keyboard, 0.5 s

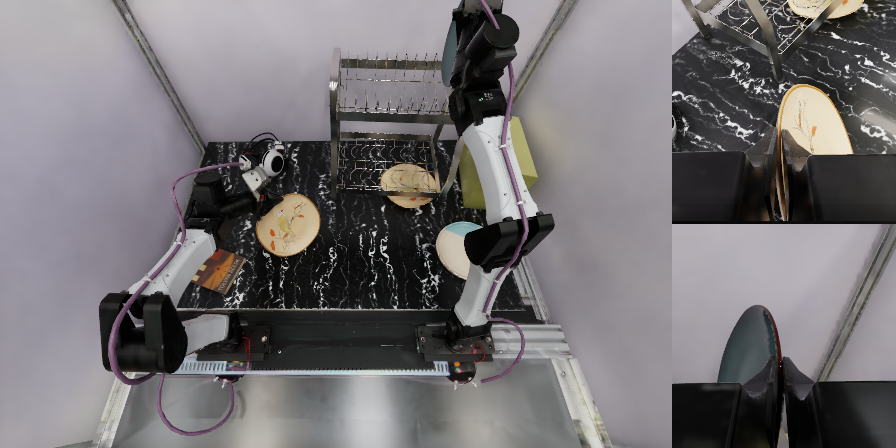R 299 276 667, 26 -37 89, 87 -31 -38, 5. L -169 641 464, 76 26 59, 58 13 -80, 5. Camera 853, -1 86 51, 100 1 0

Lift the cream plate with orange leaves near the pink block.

R> f7 w4 k1 l3 x5 L> x5
